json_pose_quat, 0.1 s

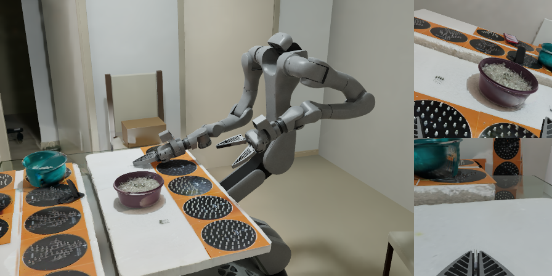R 652 -132 56, 94 -15 -31, -16 -99 -1, 4. L 364 264 204, 93 0 -37, 12 -95 29, 119. Camera 977 1675 840, -33 -88 -34, -94 35 0
{"right": {"position": [0.652, -0.132, 0.056], "rotation": [0.045, 0.808, -0.067, 0.584], "gripper": 0.004}, "left": {"position": [0.364, 0.264, 0.204], "rotation": [0.088, 0.818, 0.130, 0.553], "gripper": 0.119}}

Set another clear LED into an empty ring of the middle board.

{"right": {"position": [0.652, -0.133, 0.068], "rotation": [0.047, 0.807, -0.070, 0.584], "gripper": 0.000}}
